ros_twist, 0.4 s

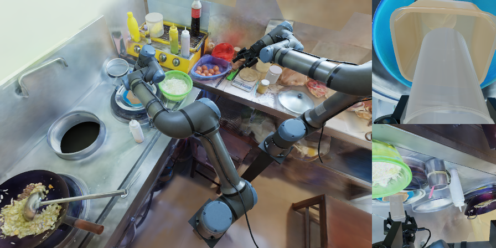R 447 -346 349, 32 77 -56, -87 48 16, 77. L 880 113 182, 36 30 -88, -64 77 0, 67. Camera 21 464 1048, 39 -38 -84, -69 -73 1

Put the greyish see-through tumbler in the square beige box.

right_twist: {linear: {x: 0.000, y: 0.000, z: 0.000}, angular: {x: 0.00, y: 0.00, z: 0.00}}
right_gripper: {position: 0.076}
left_twist: {linear: {x: -0.001, y: 0.002, z: -0.047}, angular: {x: 0.00, y: 0.00, z: 0.00}}
left_gripper: {position: 0.028}
